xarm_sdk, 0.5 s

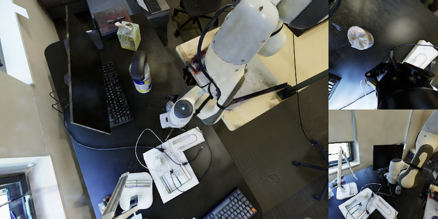R 412 139 43, -3 -1 -100, -46 89 0, 8. Camera 562 235 873, -16 -24 -96, -87 49 2
arm.set_servo_cartesian([411.9, 138.9, 43.3, 179.9, -1.8, -152.9])
arm.set_gripper_position(77)

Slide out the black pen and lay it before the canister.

arm.set_servo_cartesian([402.8, 130.6, 71.4, 180.0, 0.1, -152.9])
arm.set_gripper_position(4)
